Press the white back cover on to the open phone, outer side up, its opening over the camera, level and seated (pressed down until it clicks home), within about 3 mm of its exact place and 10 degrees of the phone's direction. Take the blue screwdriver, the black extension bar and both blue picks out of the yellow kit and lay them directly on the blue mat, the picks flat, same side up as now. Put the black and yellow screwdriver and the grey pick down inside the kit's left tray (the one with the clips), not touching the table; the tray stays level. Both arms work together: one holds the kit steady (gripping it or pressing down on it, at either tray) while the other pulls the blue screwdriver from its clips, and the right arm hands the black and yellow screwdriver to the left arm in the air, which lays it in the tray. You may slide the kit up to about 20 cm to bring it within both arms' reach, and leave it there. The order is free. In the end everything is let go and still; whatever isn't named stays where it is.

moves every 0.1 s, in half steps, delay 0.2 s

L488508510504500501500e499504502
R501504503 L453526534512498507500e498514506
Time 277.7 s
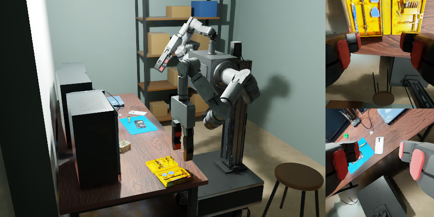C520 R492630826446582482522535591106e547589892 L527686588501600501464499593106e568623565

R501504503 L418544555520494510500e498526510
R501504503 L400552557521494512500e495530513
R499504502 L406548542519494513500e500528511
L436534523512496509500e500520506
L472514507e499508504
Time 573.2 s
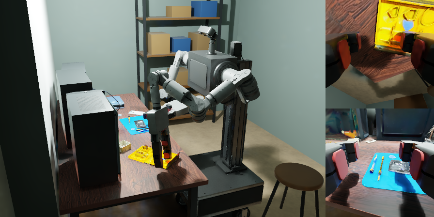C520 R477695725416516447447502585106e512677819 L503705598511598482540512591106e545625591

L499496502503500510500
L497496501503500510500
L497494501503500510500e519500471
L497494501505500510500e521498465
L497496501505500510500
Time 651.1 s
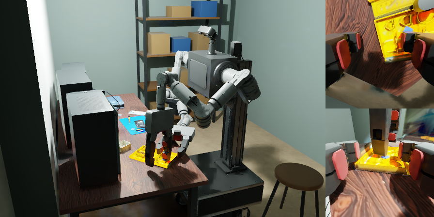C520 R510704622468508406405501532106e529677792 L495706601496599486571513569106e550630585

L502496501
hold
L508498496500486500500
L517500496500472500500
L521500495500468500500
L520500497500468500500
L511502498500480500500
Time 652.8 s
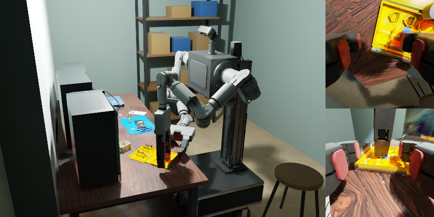C520 R510704622468508406405501532106e529677792 L504706601504599486526513596106e550630586

L507500503500486500500
L506500502500492500500
L504500501500492500500e500490494
L506500502500488500500e501488492
L506498502500488500500
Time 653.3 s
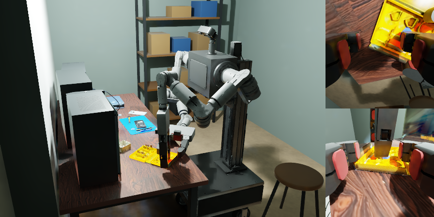C520 R510704622468508406405501532106e529677792 L505706601505599486515513598106e550630586

L504500501500490500500
L503500503500490500500
L503498503500490500500
L502500501500494500500
L504500501500494500500
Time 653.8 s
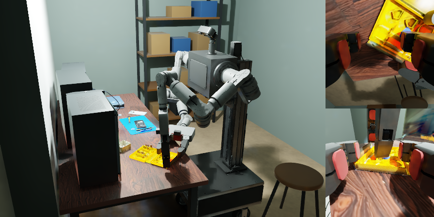C520 R510704622468508406405501532106e529677792 L507706601507599486505513599106e550629585

L504500501500492500500e500492494
L504500501500490500500e501490492
L503498503500490500500
L505500504500490500500
L503500503500490500500
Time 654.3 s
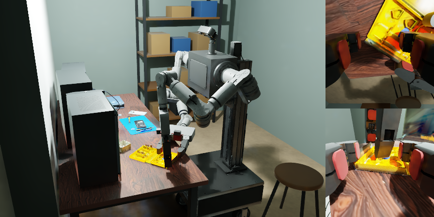C520 R510704622468508406405501532106e529677792 L508706602508599487499513599106e550628585

hold
hold
hold
hold
hold
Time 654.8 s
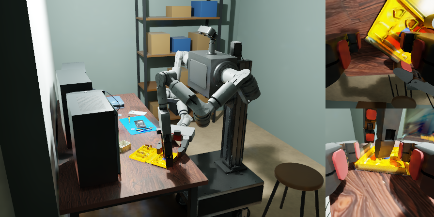C520 R510704622468508406405501532106e529677792 L509706602509599487493513599106e549628585

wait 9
L493500497500514500500
L484500496500528500500
L482500497500530500500
L484498498500528500500
L489498500500520500500
L491500501500516500500
L489500500500518500500
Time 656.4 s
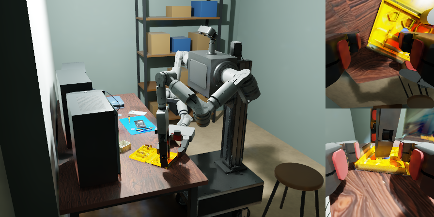C520 R510704622468508406405501532106e529677792 L505706602506599486515513598106e549627585

L487500501500518500500e500510506
L491500501502514501500e499512508
L493500502500512500500
L493500502500512500500
L491498501500510500500
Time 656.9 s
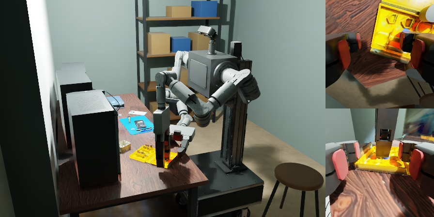C520 R510704622468508406405501532106e529677792 L503706602504599485530513595106e549627585

L493500502500510500500
L493500502499510502500
L493500502500508500500
L496500500e499510508
L497498501e498514510
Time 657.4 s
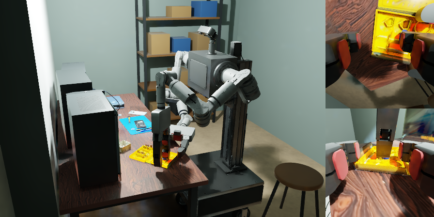C520 R510704622468508406405501532106e529677792 L500706603502599485538513591106e549627586

L499500502
hold
L498500499
hold
L499500497
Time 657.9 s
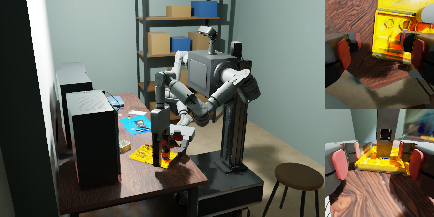C520 R510704622468508406405501532106e529677792 L500706603502599485540513591106e548628587

L498498495
L498498495
L497500497
L497500497
L498500495
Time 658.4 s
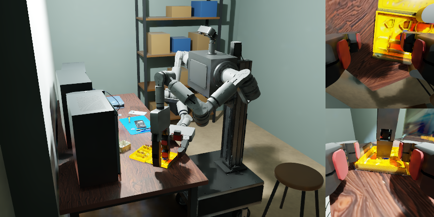C520 R510704622468508406405501532106e529677792 L500706602502599485541513590106e548628587

L498498495
L497498497
hold
hold
hold
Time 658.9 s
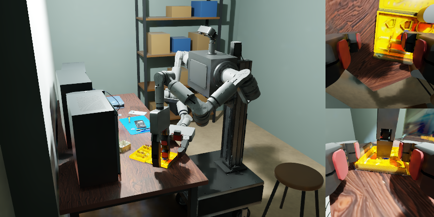C520 R510704622468508406405501532106e529677792 L499706602503599485541513590106e548628587

hold
L500500500
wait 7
L500496500
L502492501
L497494501500512500500
L493498502500522500500
L496498500500518500500
L496498500500516500500
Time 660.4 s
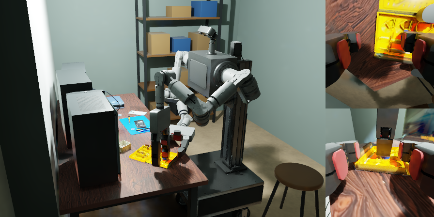C520 R510704622468508406405501532106e529677792 L499705602501599485544513589106e548627587

L493498502500518500500
L493498502500518500500
L496498500500512500500e500510504
L497498501500510500500e500512506
L496500500500512500500
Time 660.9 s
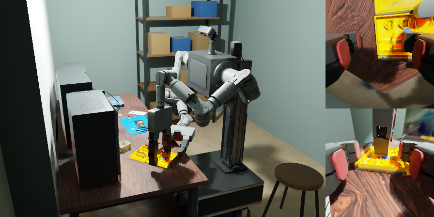C520 R510704622468508406405501532106e529677792 L497705602499599485558513581106e549627585

L495500502502514501500
L496498500500514500500
L497498501500510500500
L497500501500510500500
L496500500500512500500
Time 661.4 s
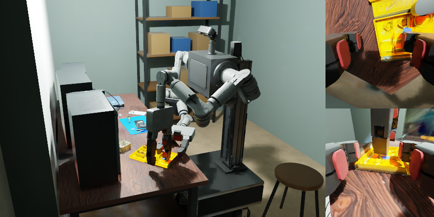C520 R510704622468508406405501532106e529677792 L496705603497599485566513574106e549628585

L496498500500512500500
L496498500500512500500e500508506
L496498500500512500500e500510506
L498502499500506500500
L500504500
